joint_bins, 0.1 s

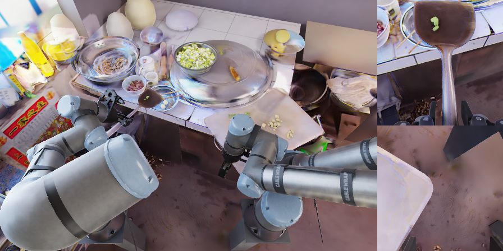R joints -30 -65 -157 -48 94 181, 205 -184 38, -6 3 -100, -85 53 7, 87. L joints -55 -68 -149 -42 57 70, 404 253 141, 45 -35 -82, -62 -78 -1, 33. Camera -193 -28 940, 57 1 -82, 0 -100 -1

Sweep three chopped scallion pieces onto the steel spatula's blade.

128 128 128 128 128 128 255 137 141 132 118 130 116 0
